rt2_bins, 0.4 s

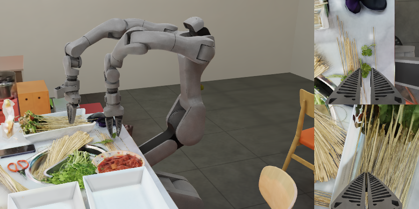R 354 -204 65, 9 3 -100, 40 -92 1, 2. L 143 -41 30, -1 0 -100, -100 -1 1, 27. Base. Camera 438 1677 831, -28 -90 -34, -96 30 0

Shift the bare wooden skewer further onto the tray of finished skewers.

0 133 123 149 134 114 120 255 130 158 161 124 128 138 202 128 128 128
